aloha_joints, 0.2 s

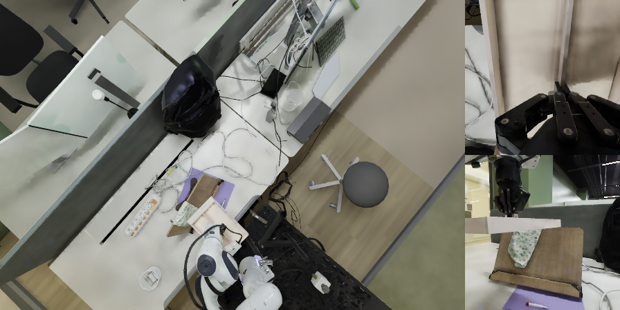R joints -9 -30 -8 -160 -9 132 -7, 339 -114 275, 0 -6 -100, 8 99 -6, 5. Camera 484 -412 1295, 4 -5 -100, -77 -64 0
[-0.159, -0.517, -0.145, -2.791, -0.157, 2.296, -0.118, 0.05]

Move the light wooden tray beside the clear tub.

[-0.092, -0.584, -0.078, -2.796, -0.078, 2.219, -0.028, 0.00]
